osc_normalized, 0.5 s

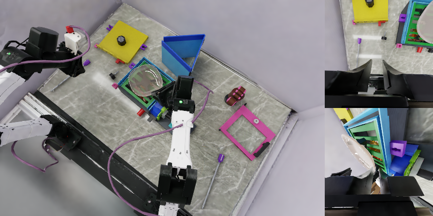R 392 26 128, 17 67 -72, -27 -68 -69, 19. L 285 331 215, 58 0 -82, -1 -100 0, 35. Camera 201 -149 883, 20 15 -97, 58 -81 0

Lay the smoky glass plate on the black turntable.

[-0.043, -0.164, 0.276, -0.022, -0.020, 0.003, 0.55, 0.000, 0.000, 0.000, 0.000, 0.000, 0.000, 0.20]
